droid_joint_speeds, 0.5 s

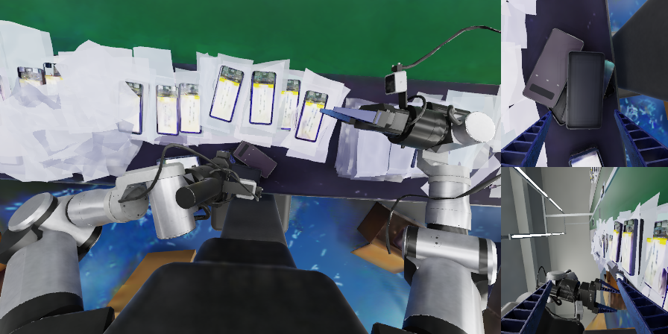R joints -19 -41 10 -57 -136 91 -113, 331 -172 211, 22 98 0, -1 0 -100, 89. L joints -20 41 -51 -136 44 90 111, 132 55 99, -12 -33 -93, -99 12 9, 83. Camera 311 2 716, -23 -1 -97, 6 -100 -1

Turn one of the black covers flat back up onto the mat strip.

[0.00, 0.00, 0.00, 0.00, 0.00, 0.00, 0.00, 0.13, -0.11, -0.16, -0.10, 0.12, 0.00, 0.02, -0.02, 0.19]
